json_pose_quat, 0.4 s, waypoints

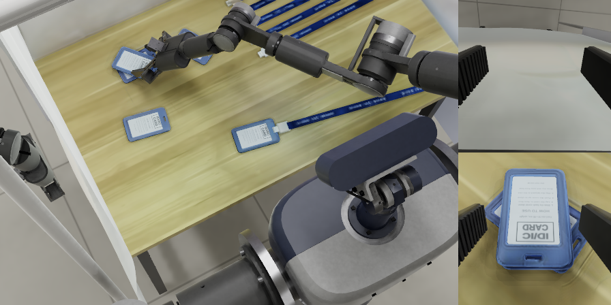R 703 111 43, 53 45 -72, 64 -77 0, 72. L 455 422 226, 25 -2 -97, 97 6 25, 74. Camera -137 310 1518, 32 -17 -93, -48 -88 0
{"right": {"position": [0.703, 0.111, 0.043], "rotation": [0.129, -0.872, -0.315, -0.351], "gripper": 0.072}, "left": {"position": [0.455, 0.422, 0.226], "rotation": [0.098, 0.681, 0.722, 0.078], "gripper": 0.074}}

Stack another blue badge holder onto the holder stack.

{"right": {"position": [0.705, 0.111, 0.066], "rotation": [0.124, -0.871, -0.316, -0.355], "gripper": 0.075}, "left": {"position": [0.454, 0.420, 0.226], "rotation": [0.097, 0.682, 0.721, 0.078]}}
